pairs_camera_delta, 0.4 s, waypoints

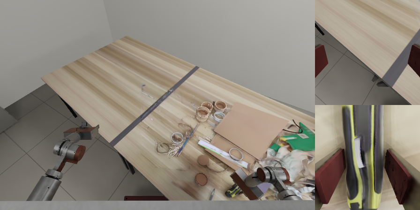R 483 508 908, 1 64 76, 49 66 -57, 41. L -416 137 932, 0 -15 99, 100 -2 0, 84. Base. Camera 1042, -1 -64 -77

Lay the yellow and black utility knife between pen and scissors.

R: rotation rx=+0.0 ry=-0.1 rz=-0.1 grip=-41 | base forward=+0 left=+0 turn_left=+0.0
